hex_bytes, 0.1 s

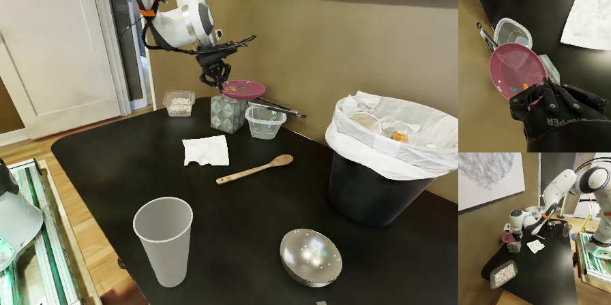R -16 324 922, 33 93 13, -88 36 -32, 3. Camera 497, 3 56 83, 100 -5 0

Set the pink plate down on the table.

8137FC7F8802809810FF4
